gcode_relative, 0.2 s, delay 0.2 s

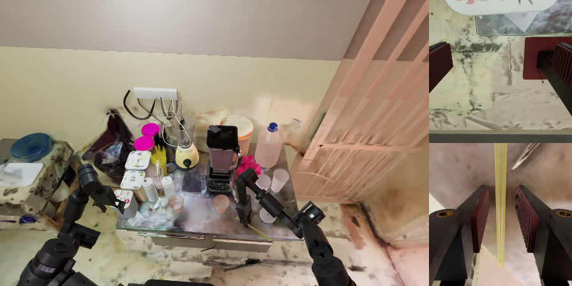R 419 -249 18, -13 -22 -97, 87 -50 0, 25. L 368 464 181, -2 1 -100, -3 -100 -1, 86. Camera -73 -65 1228, 68 3 -74, 6 -100 2

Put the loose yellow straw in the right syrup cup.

T1 G91 G1 X0.4 Y-0.2 Z0.8 A0.0 B0.0 C0.0 S9.5
